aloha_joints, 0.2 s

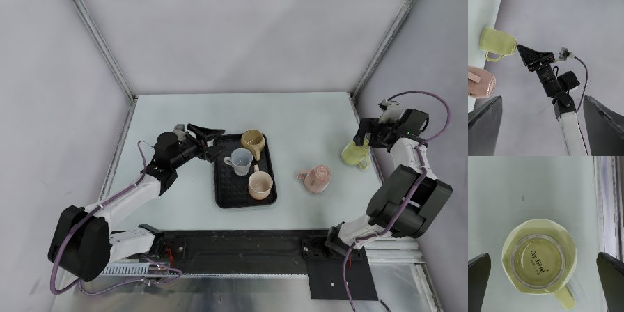R joints -32 91 65 -19 -22 -20, 379 -479 141, 76 -3 -65, -4 -100 0, 85. L joints -23 70 35 23 22 -97, 312 73 235, 69 -70 -19, 28 2 96, 63. Camera -119 12 854, 51 2 -86, 1 -100 -2
[-0.399, 1.221, 0.606, 0.395, 0.382, -1.696, 0.73, -0.552, 1.584, 1.129, -0.329, -0.386, -0.344, 0.99]

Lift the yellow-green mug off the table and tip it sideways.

[-0.399, 1.221, 0.606, 0.395, 0.382, -1.696, 0.72, -0.545, 1.580, 1.047, -0.188, -0.380, -0.327, 1.00]
